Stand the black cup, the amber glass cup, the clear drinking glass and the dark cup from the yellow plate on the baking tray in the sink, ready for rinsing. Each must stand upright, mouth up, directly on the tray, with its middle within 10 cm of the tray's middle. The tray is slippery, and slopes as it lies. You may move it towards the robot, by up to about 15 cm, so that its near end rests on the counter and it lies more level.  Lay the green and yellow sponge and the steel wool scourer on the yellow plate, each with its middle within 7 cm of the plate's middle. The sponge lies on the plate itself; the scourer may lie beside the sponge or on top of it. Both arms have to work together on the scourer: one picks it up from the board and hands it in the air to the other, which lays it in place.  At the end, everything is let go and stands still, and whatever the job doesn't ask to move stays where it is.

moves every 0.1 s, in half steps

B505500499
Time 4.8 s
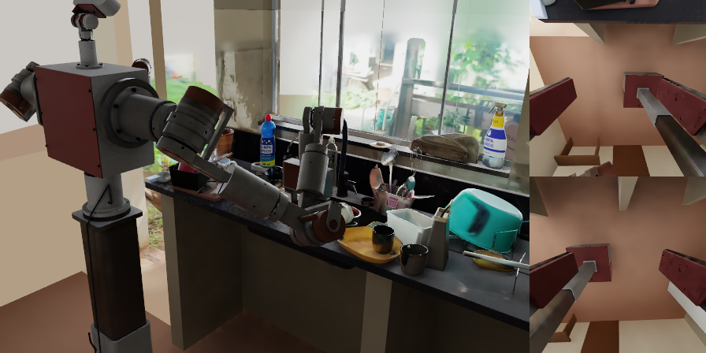C520 R530655589502600502574500432084e525638532 L382641744503600501576499436084e331627726 E500543

B510500500
B515500501
B519500501
B520500501
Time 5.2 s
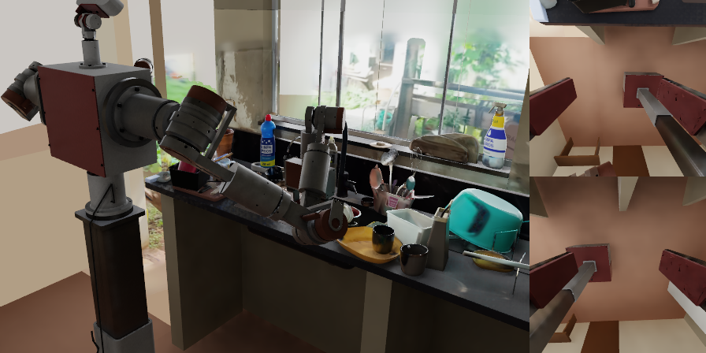C520 R532655591502600502574500432084e527638534 L383641745503600501576499436084e332627728 E500543

B520499501
B520499502
B520499502
B520499502
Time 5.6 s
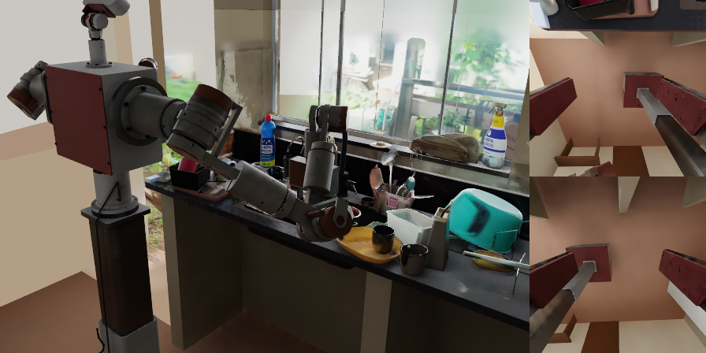C520 R535655595502600502574500432084e530638538 L386641749503600501576499436084e336627732 E500543

B521499502
B521499502
B521499502
B521499502
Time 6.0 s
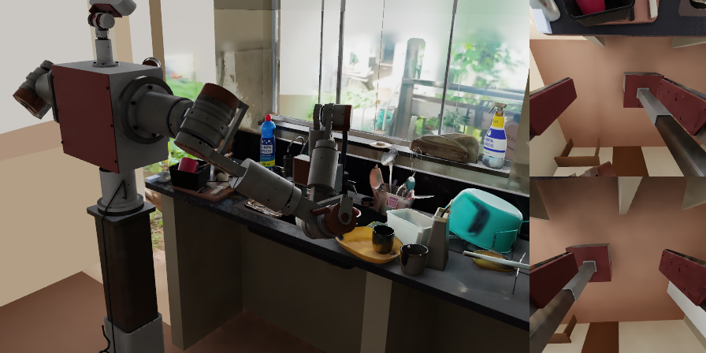C520 R539655599502600502574500433084e534638542 L389641753503600501577499436084e339627735 E500543

B520499502
B520499501
B520498502
B520498502
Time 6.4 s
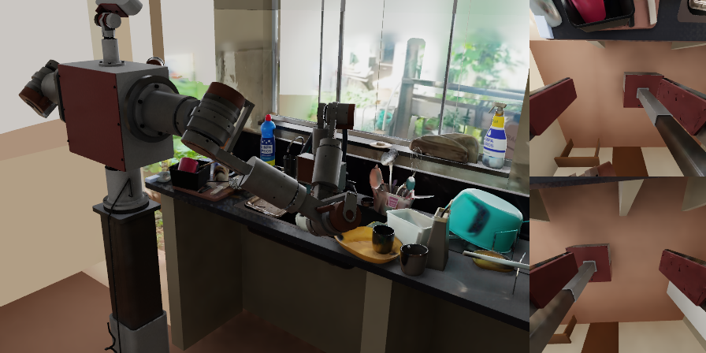C520 R542655603502600502574500433084e537638546 L392641757503600501577499436084e341627739 E500543

B520498502
B521498502
B521498502
B521498502
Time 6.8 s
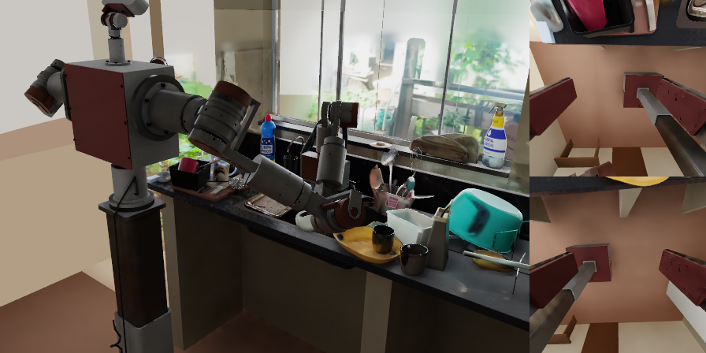C520 R545655608502600502574500433084e541638550 L395641760503600501577499436084e344627742 E500543

B520498502
B520498502
B520499502
B520499502
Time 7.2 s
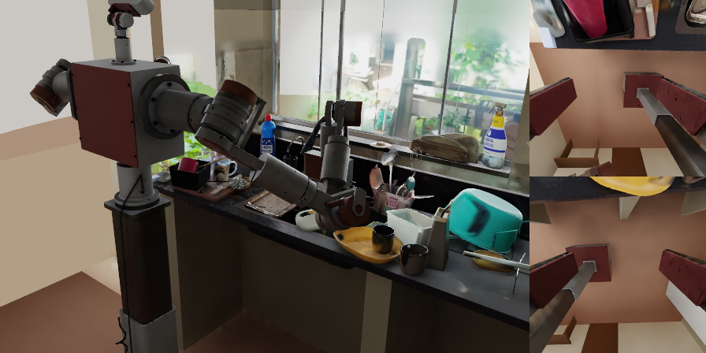C520 R548655612502600502575500433084e544638554 L397641764503600501577499437084e347627746 E500543

B521499502
B521498501
B521498501
B520498502
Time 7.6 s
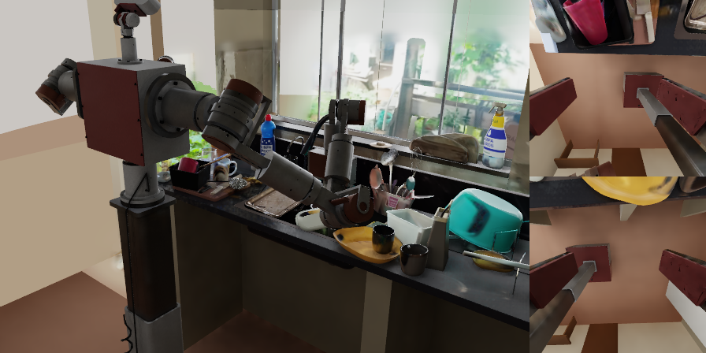C520 R552655616502600502575500434084e547638558 L400641768503600501577499437084e350627749 E500543

B520498502
B520498502
B520499502
B520499502
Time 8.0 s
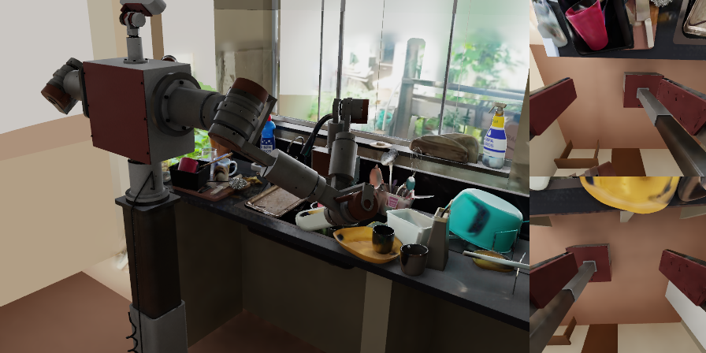C520 R555655620502600502575500434084e551638563 L403641771503600501578499437084e353627752 E500543

B521498502
B521498502
B521498502
B521498502
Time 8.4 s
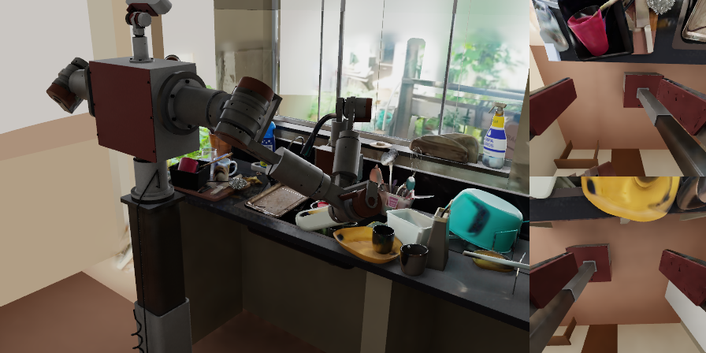C520 R558655624502600502575500434084e554638567 L406641775503600501578499437084e355627756 E500543

B520499502
B520499502
B520499502
B520499502
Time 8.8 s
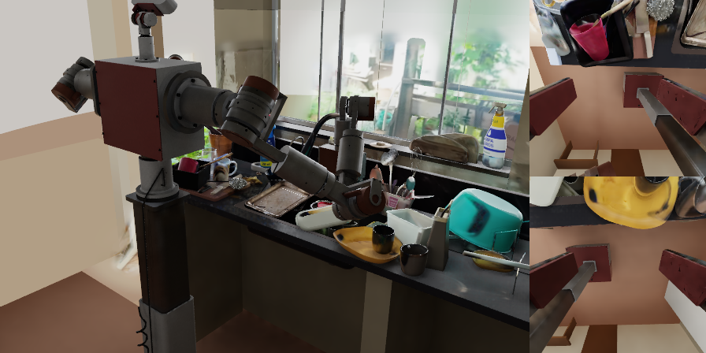C520 R561655628502600502575500434084e558638571 L408641779503600501578499438084e358627759 E500543

B520499502
B520499502
B521499502
B521499502
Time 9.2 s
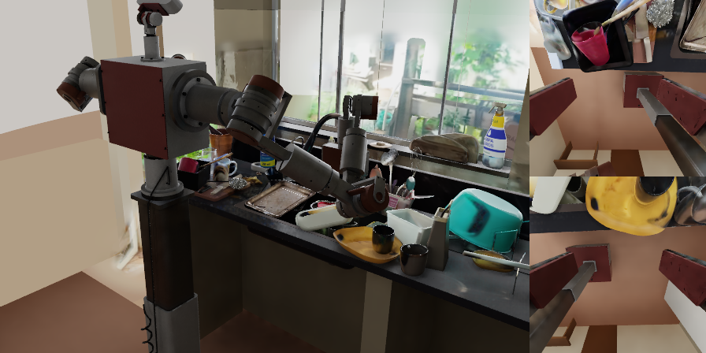C520 R564655632502600502576500435084e561638575 L411641782503600501578499438084e361627763 E500543

B521499501
B521499502
B520499502
B520499502
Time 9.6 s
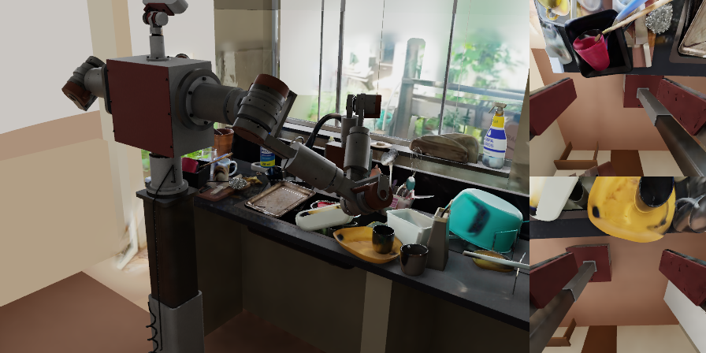C520 R567655636502600502576500435084e564638579 L414641786503600501578499438084e364627766 E500543

B520499502
B520499502
B520499502
B520499502
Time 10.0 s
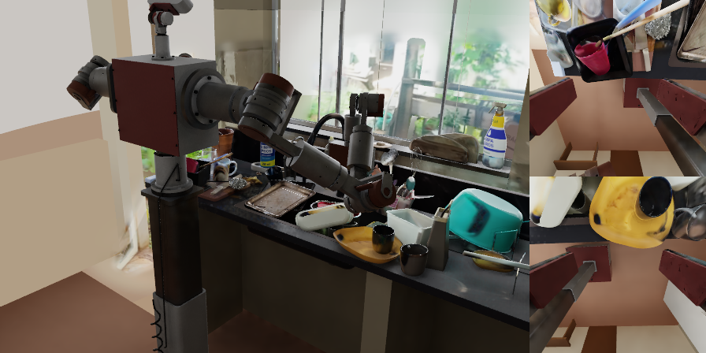C520 R571655640502600502576500435084e568638583 L416641789503600501579499438084e366627770 E500543

B521499502
B521499502
B521499502
B521499502
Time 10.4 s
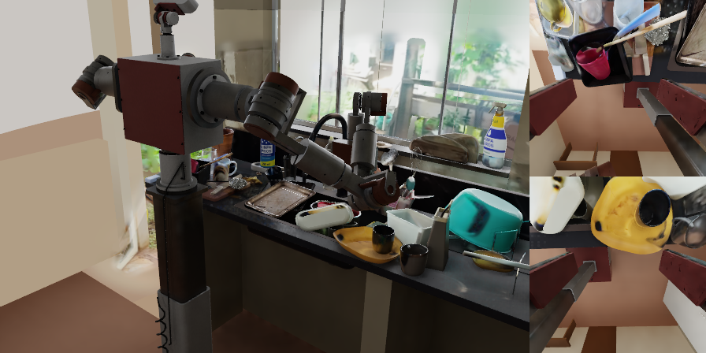C520 R574655645502600502576500435084e571638587 L419641793503600501579499439084e369627773 E500543

B520499502
B520499501
B520499501
B520499502
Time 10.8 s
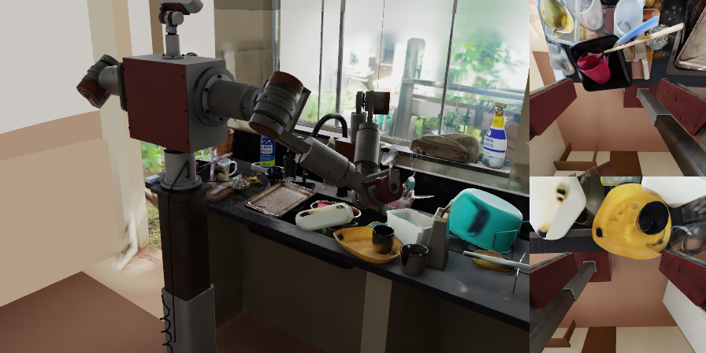C520 R577655649502600502576500436084e574638591 L422641797503600501579499439084e372627777 E500543

B520499502
B520500502
B521500502
B521500502
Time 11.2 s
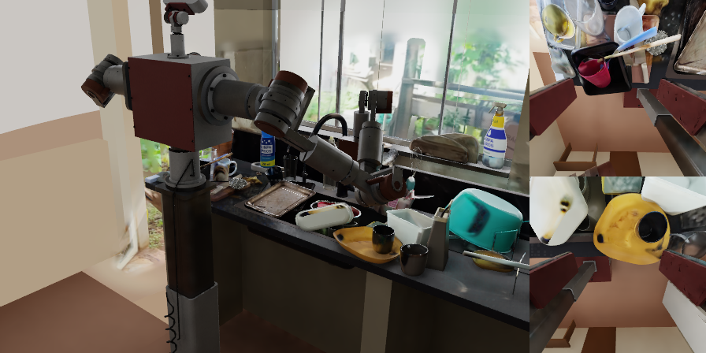C520 R580655652502600502577500436084e577638595 L424641800503600501579499439084e374627780 E500543

B521500502
B521500502
B520500502
B520500502
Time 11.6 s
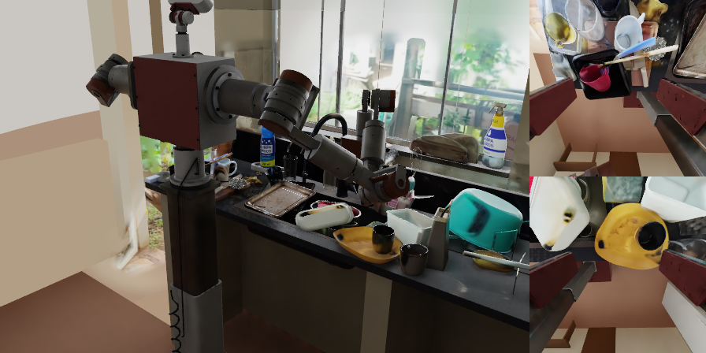C520 R583655657502600502577500436084e581638600 L427641804503600501579499439084e378627784 E500543

B520500502
B520500502
B521500502
B521500502
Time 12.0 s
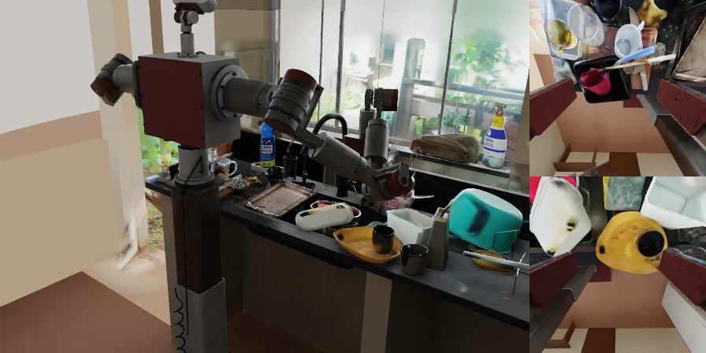C520 R586655661502600502577500436084e584638604 L430641808502600501580499440084e380627787 E500543

B521501502
B516501501
B510501501
B506501500
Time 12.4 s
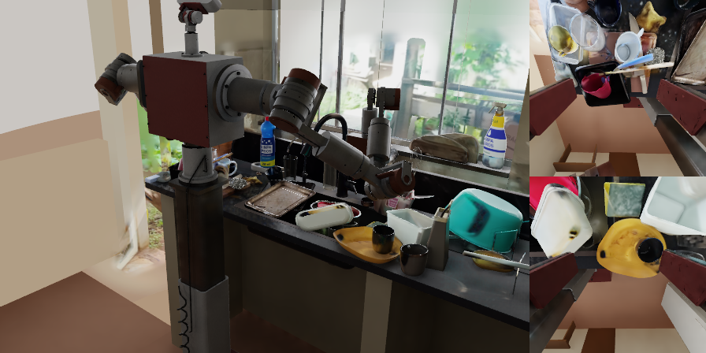C520 R589655664502600502577500436084e587638607 L432641811502600501580499440084e382627790 E500543

hold
hold
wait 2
L507504499e503502498
L533518500496496498500e512504496
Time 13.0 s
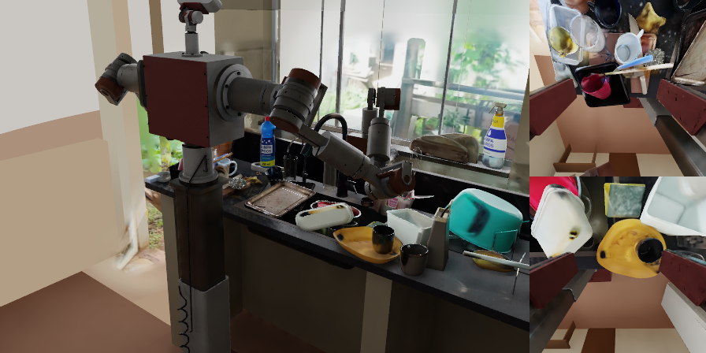C520 R589655665502600502577500437084e587638607 L434642811503600501580498440084e383627790 E500543

L564536498491494495500e523506490
L590552495489492493500e533508484
L609568493488488491500e542510480
L622582491488488491500e547510476
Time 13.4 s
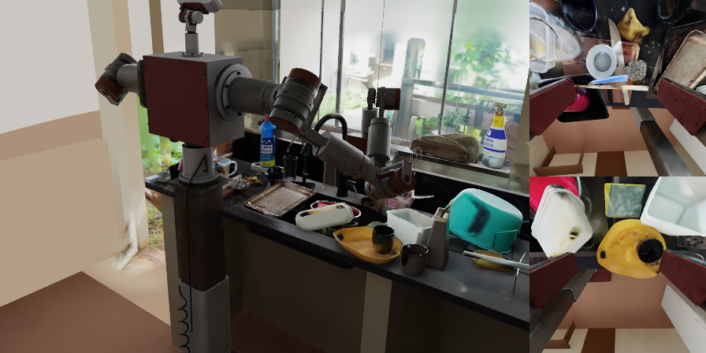C520 R589655665502600502577500437084e587638607 L454654810508599493584489447084e391628786 E500543

L627594487489488493500e553508474
L632600483492486493500e558506470
L625606478496486495500e558504467
L614610477498488497500e557504466
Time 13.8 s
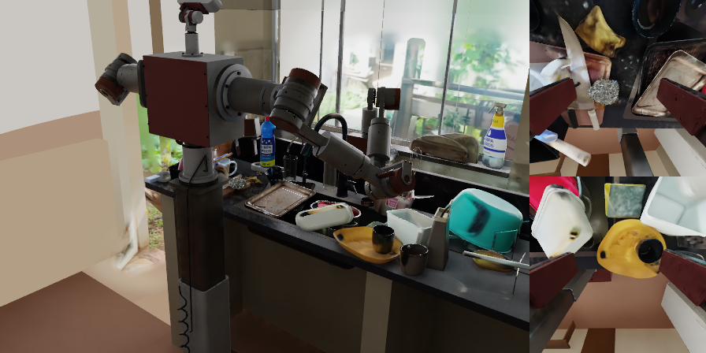C520 R589655665502600502577500437084e587638608 L481677806513599489589483457084e403630780 E500543

L601604477499490496500e554502465
L583600476502490496500e548502467
L568584477503494498500e541500471
L554568481504496499500e537496476
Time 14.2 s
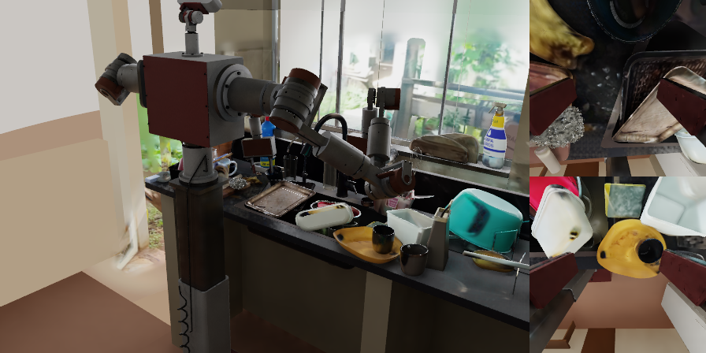C520 R589655665502600502577500437084e587638608 L498697802516598492591482462084e412630774 E500543

L536552484e526496482
L521528491e514498489
L508510497e503502495
hold
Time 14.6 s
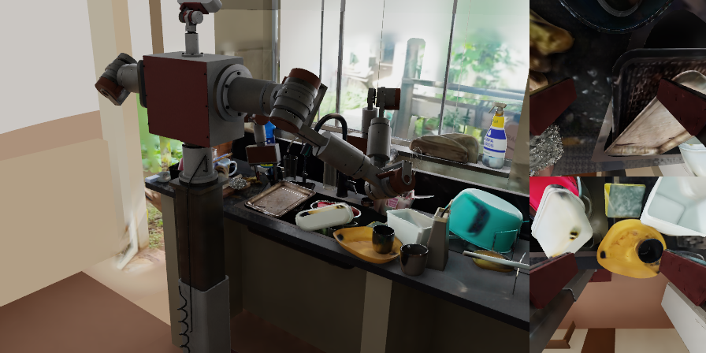C520 R589655665502600502577500437084e587638608 L502703800516598492591483463084e416629771 E500543

hold
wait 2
R491508515501496502500e495504507
R469530552504484505500e480514526
R436558600506468511500e458526550
